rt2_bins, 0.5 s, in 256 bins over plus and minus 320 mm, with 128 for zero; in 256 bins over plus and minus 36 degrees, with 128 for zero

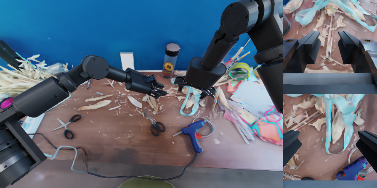R 548 -178 97, 18 -8 -98, -41 -91 -1, 78. L 587 -62 64, 19 -74 -64, -97 -24 -1, 29. Camera 244 6 541, 55 6 -83, 5 -100 -4

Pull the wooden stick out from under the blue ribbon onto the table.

0 130 129 125 129 130 127 17 129 127 124 128 126 127 162
